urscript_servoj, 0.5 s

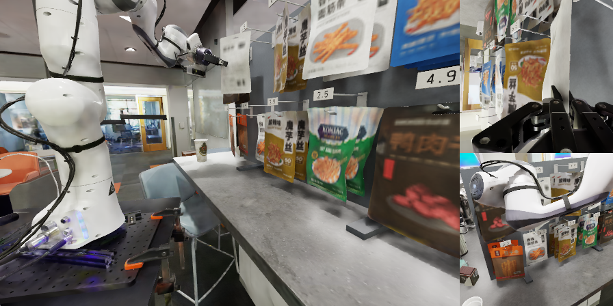R joints 15 5 54 -97 -67 75 106, 431 359 527, 69 -60 -40, 66 76 0, 7. Camera 316 -531 291, 13 97 -19, 99 -14 -3
servoj([0.2623, 0.0804, 0.9428, -1.6847, -1.1644, 1.3166, 1.8576])
rq_move(234)

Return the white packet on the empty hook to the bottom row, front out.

servoj([0.1611, -0.0997, 0.8282, -1.6206, -0.7021, 1.5634, 1.5393])
rq_move(235)
